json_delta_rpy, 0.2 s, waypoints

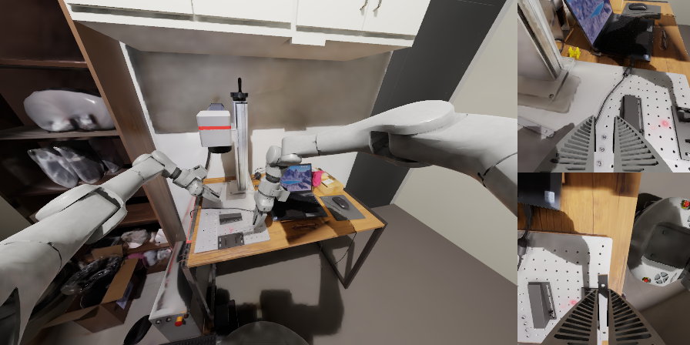R 510 41 120, -8 28 -96, -95 -30 -1, 13. L 677 255 131, 25 -58 -77, -92 -39 0, 27. Base. Camera 43 24 657, 87 1 -50, 1 -100 0

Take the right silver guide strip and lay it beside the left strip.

{"right": {"position": {"x": -1.1, "y": -0.8, "z": -1.5}, "rotation": {"roll": -0.1, "pitch": 0.0, "yaw": 0.2}, "grip": 0.06}, "left": {"position": {"x": 0.1, "y": 0.1, "z": 0.1}, "rotation": {"roll": 0.1, "pitch": 0.0, "yaw": 0.1}}}
